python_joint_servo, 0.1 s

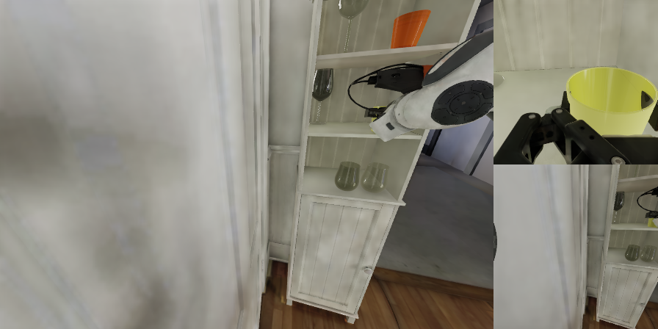R joints 15 -8 2 -143 -124 128 -35, 608 55 313, 91 -40 -14, -40 -92 0, 72. Camera 21 557 382, 92 -2 -38, -3 -100 -3
arm.servo_j([0.266, -0.135, 0.043, -2.496, -2.157, 2.233, -0.609])
arm.gripper.move(0.072)

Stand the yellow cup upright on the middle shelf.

arm.servo_j([0.263, -0.117, 0.044, -2.484, -2.167, 2.226, -0.598])
arm.gripper.move(0.032)
